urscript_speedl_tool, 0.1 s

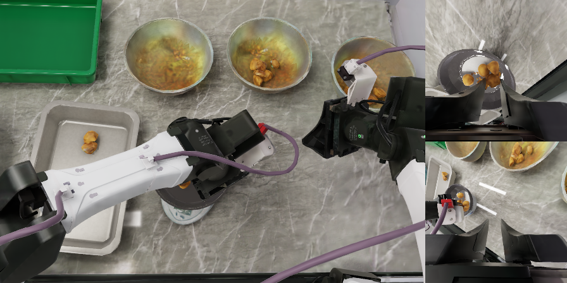R 244 687 294, -50 69 53, 86 32 40, 30. L 48 778 226, 24 96 15, 48 2 -87, 33. Camera 848, 7 93 37, 100 -8 0

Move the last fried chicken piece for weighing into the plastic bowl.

speedl(in_tool([0.000, 0.000, 0.000, 0.00, 0.00, 0.00]), a=5) # right
rq_move(160) # right
speedl(in_tool([0.000, 0.001, -0.022, 0.00, -0.04, 0.00]), a=5) # left
rq_move(152) # left
